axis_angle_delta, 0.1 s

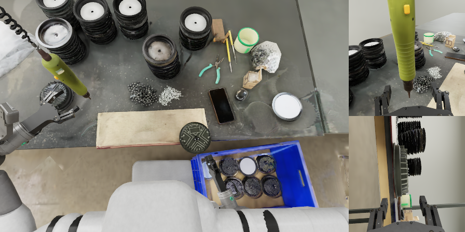R 188 -193 23, 94 35 0, 0 0 100, 57. L 369 302 242, 69 -71 -14, -72 -70 0, 72. Camera 148 -7 856, 26 -5 -96, -2 -100 5

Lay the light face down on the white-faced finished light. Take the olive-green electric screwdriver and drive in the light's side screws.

right position: 0.1 0.0 0.0; rotation: 0.02 0.51 0.86 0.2; gripper: 5.6
left gripper: 7.1
